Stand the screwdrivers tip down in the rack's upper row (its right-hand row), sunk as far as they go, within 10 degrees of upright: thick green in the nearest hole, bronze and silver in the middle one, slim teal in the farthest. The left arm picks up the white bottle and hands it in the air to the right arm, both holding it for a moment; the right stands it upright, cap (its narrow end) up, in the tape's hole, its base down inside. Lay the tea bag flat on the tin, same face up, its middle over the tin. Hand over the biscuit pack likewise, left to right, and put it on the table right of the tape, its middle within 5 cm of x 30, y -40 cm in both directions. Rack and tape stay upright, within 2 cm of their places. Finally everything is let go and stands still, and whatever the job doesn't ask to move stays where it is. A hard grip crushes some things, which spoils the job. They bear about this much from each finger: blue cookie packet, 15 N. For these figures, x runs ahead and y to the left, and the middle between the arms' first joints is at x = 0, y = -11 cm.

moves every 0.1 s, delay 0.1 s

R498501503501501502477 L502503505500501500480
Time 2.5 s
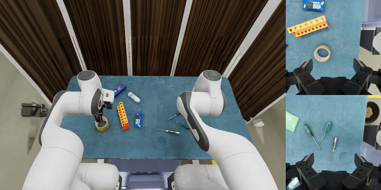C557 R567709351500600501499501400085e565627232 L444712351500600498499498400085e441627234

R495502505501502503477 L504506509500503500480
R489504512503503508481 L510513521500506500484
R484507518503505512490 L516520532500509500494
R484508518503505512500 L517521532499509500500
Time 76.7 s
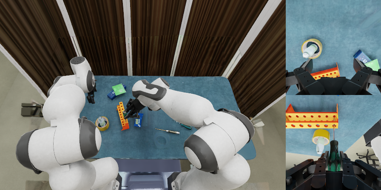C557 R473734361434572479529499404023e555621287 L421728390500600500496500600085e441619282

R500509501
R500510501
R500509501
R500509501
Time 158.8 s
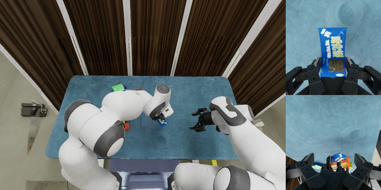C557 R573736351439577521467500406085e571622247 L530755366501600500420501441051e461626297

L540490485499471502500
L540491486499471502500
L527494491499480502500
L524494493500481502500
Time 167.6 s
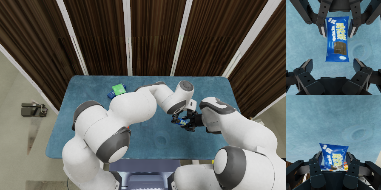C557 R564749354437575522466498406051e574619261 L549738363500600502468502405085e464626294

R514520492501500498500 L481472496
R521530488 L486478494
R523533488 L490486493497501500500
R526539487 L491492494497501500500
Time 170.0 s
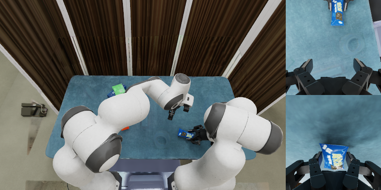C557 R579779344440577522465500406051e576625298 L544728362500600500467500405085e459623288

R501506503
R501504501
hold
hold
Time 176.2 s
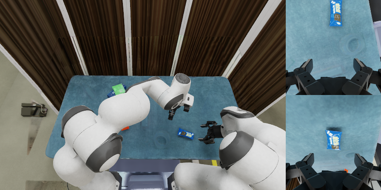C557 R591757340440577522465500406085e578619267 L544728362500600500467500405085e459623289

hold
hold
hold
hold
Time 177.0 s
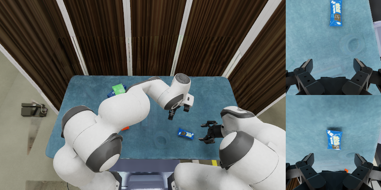C557 R591757341440577522465500406085e578619267 L544728362500600500467500405085e459623289

done
